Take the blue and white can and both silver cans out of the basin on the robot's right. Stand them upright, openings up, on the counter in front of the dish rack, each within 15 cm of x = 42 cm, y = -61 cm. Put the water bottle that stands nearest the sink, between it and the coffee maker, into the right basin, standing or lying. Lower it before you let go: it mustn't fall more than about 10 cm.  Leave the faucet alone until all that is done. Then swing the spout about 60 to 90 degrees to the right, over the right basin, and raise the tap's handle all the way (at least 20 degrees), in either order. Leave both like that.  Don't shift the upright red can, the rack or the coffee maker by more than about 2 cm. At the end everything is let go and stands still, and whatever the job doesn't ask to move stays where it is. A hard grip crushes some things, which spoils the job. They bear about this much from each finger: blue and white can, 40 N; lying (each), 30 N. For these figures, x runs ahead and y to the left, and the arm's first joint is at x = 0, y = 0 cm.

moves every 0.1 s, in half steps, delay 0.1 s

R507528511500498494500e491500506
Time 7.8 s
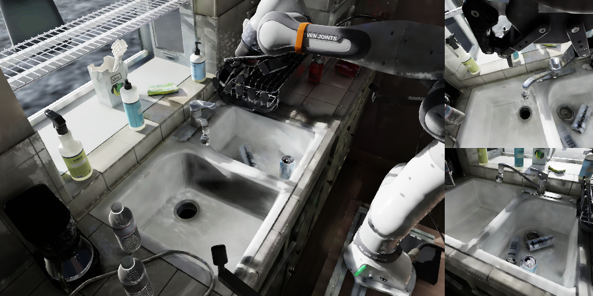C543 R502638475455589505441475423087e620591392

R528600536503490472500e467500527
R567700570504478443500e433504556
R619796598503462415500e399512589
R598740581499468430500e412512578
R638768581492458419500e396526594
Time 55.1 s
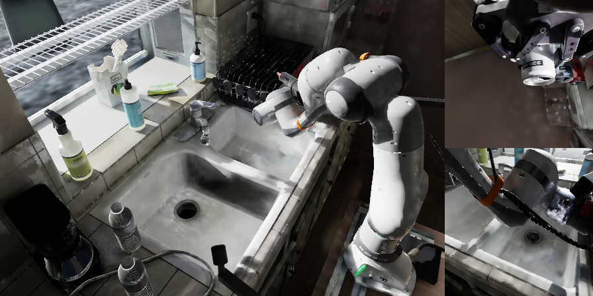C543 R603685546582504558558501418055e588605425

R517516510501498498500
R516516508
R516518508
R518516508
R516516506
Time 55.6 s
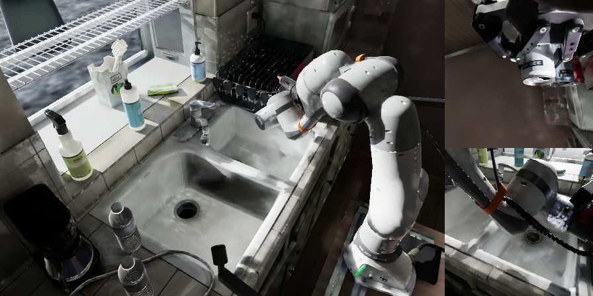C543 R604687547581502559559500419055e586606426

R516510506
R514506507
R514502507
R514500507
R514500507
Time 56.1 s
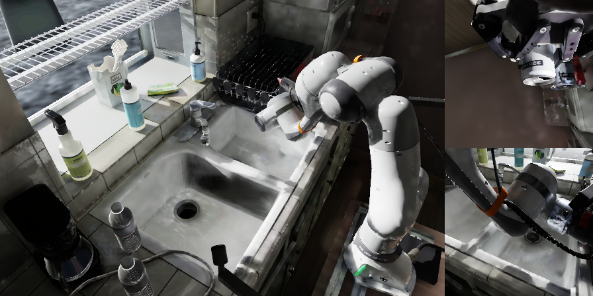C543 R604689547581501559559500419055e585607427

R514500507
R512500505
R507498504
hold
hold
hold
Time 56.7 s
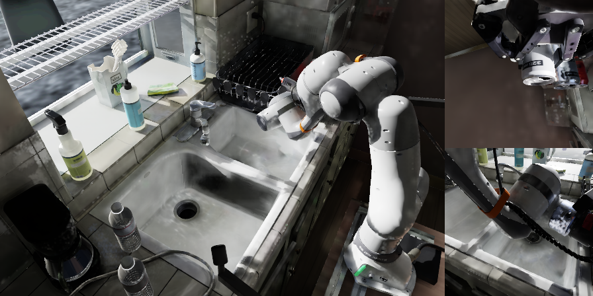C543 R606689548581502559559500419055e586607427

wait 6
R500502498500500498524
R500504498500500498524
R487504489500500498523
R472502480498500500514
R451500461497502505500
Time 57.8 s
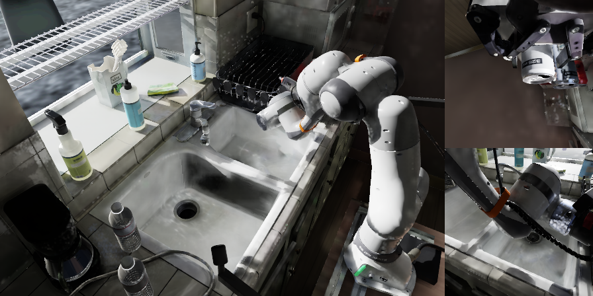C543 R606689548581502559559501419074e586607427

R436498442498506509500
R429492429497508511500
R427484421496510516500
R431480420494512518500
R437478421493512520500
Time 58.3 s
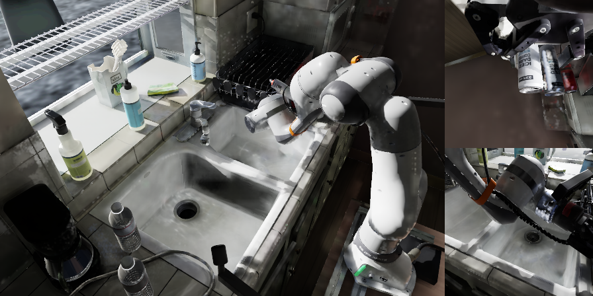C543 R594691541580507559559503419079e584606424

R441478420492514525480
R440478418492514527480
R440478418490516527483
R440478416491516529492
R440480416489516532500
